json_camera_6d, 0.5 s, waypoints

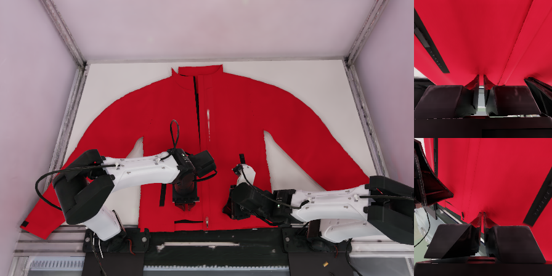R 65 222 931, -53 0 85, 84 -3 53, 0. L -66 215 939, 0 46 89, 100 -3 2, 6. Camera 954, -3 -49 -87
{"right": {"position": [0.065, 0.222, 0.931], "rotation": [-0.031, -0.999, -0.015, 0.845, -0.035, 0.534], "gripper": 0.000}, "left": {"position": [-0.066, 0.215, 0.939], "rotation": [-0.032, -0.885, 0.465, 0.999, -0.027, 0.018], "gripper": 0.006}}

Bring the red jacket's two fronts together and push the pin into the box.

{"right": {"position": [0.074, 0.230, 0.937], "rotation": [-0.055, -0.998, 0.005, 0.860, -0.045, 0.508], "gripper": 0.000}, "left": {"position": [-0.060, 0.216, 0.939], "rotation": [-0.030, -0.896, 0.444, 0.999, -0.034, -0.002], "gripper": 0.000}}
